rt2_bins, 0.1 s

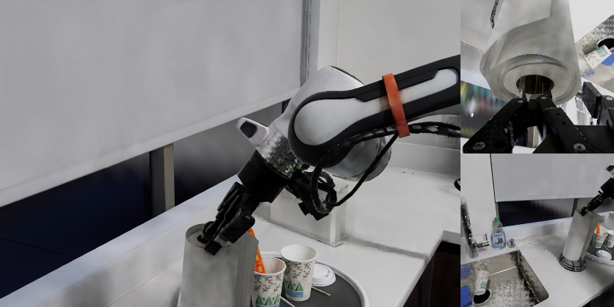R 537 143 333, 47 38 -80, -66 75 -3, 36. Camera -19 804 733, 59 -76 -28, -79 -62 0

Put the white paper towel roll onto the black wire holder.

0 123 124 140 128 128 128 145
